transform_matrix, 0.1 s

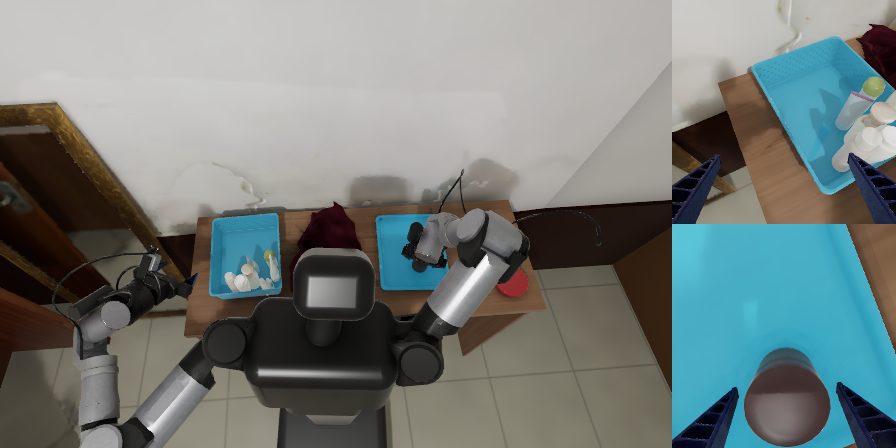R 350 -319 44, 26 -10 -96, -34 -94 1, 79. L 239 428 218, 77 -28 -58, -34 -94 1, 103. Camera -195 -33 1263, 49 1 -87, 1 -100 0
right matrix: 0.904 -0.340 0.258 0.350 -0.325 -0.941 -0.100 -0.319 0.277 0.006 -0.961 0.044; gripper: 0.079
left matrix: 0.546 -0.336 0.768 0.239 -0.182 -0.942 -0.283 0.428 0.818 0.015 -0.575 0.218; gripper: 0.103

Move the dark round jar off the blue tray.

right matrix: 0.904 -0.339 0.259 0.351 -0.324 -0.941 -0.099 -0.319 0.277 0.006 -0.961 0.042; gripper: 0.080
